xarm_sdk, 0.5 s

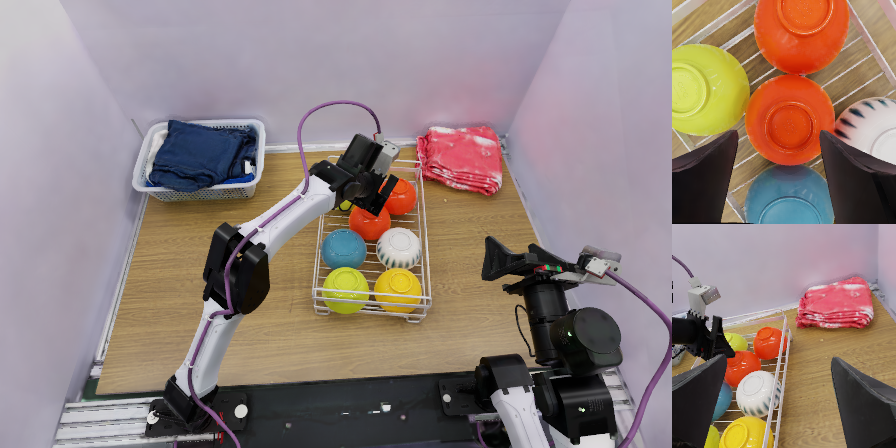R 187 -305 327, 99 -8 13, -4 -95 -30, 85. L 443 -92 146, 53 -45 -72, -66 -75 -1, 68. Camera -134 25 896, 56 -3 -83, -6 -100 0
right.set_servo_cartesian([186.6, -305.5, 326.6, -66.4, -70.7, -117.0])
right.set_gripper_position(850)
left.set_servo_cartesian([442.7, -91.8, 145.9, -179.1, -44.1, -41.7])
left.set_gripper_position(681)

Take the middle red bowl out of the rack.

right.set_servo_cartesian([186.6, -305.5, 326.6, -66.4, -70.7, -117.1])
left.set_servo_cartesian([442.4, -93.2, 147.9, -179.5, -44.8, -41.9])
left.set_gripper_position(673)
